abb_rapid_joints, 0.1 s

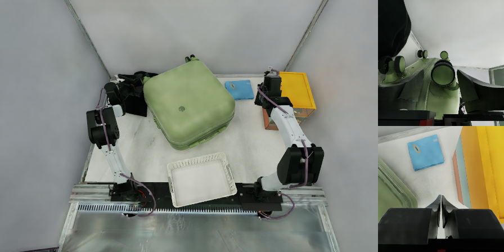R joints 0 86 73 -26 10 8, 419 -321 203, 76 -16 -63, -20 -98 0, 0. L joints 13 123 75 43 38 -87, 573 301 178, 90 -42 -7, 7 -1 100, 78. Camera -161 2 956, 49 3 -87, 1 -100 -3
T_ROB_R: MoveAbsJ [0.2,86.2,73.3,-26.4,10.4,8.1], vmax, fine, tool0;
T_ROB_R: g_MoveTo 0.0;
T_ROB_L: MoveAbsJ [13.0,122.9,74.6,43.0,37.9,-87.2], vmax, fine, tool0;
T_ROB_L: g_MoveTo 78.1;

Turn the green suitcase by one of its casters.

T_ROB_R: MoveAbsJ [2.4,76.9,62.8,-20.6,4.5,4.1], vmax, fine, tool0;
T_ROB_L: MoveAbsJ [12.5,123.4,75.9,42.8,37.4,-87.6], vmax, fine, tool0;
T_ROB_L: g_MoveTo 79.4;
